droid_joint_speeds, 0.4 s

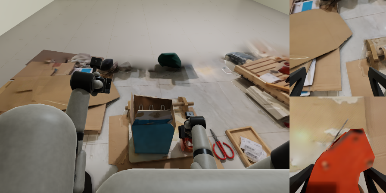R joints 11 -14 9 -86 -29 57 -14, 489 -182 69, 33 -1 -94, -4 -100 0, 73. L joints 1 20 6 -126 9 73 -1, 584 290 370, 73 13 -67, -1 -98 -20, 89. Torso joints 100. Base. Camera 65 60 821, 70 1 -72, 1 -100 0

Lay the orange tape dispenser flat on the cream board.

[-0.09, -0.03, 0.09, 0.24, 0.01, -0.16, 0.05, 0.31, 0.00, 0.00, 0.00, 0.00, 0.00, 0.00, 0.00, 0.01, 0.000, 0.000, 0.000, 0.000]
